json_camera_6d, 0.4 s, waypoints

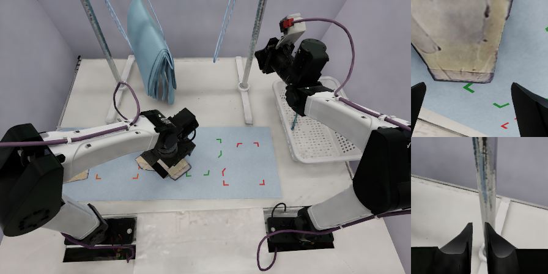R 176 -273 631, -38 -79 47, 92 -32 21, 12. L -97 87 670, -11 30 95, 67 -68 29, 90. Camera 692, 3 -44 -90
{"right": {"position": [0.176, -0.273, 0.631], "rotation": [0.017, -0.517, -0.856, 0.924, -0.319, 0.212], "gripper": 0.012}, "left": {"position": [-0.097, 0.087, 0.670], "rotation": [-0.730, -0.671, 0.130, 0.674, -0.677, 0.294], "gripper": 0.090}}

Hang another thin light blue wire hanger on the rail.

{"right": {"position": [0.181, -0.279, 0.629], "rotation": [0.000, -0.499, -0.866, 0.928, -0.323, 0.186], "gripper": 0.012}, "left": {"position": [-0.101, 0.101, 0.680], "rotation": [-0.733, -0.669, 0.122, 0.663, -0.663, 0.348], "gripper": 0.091}}
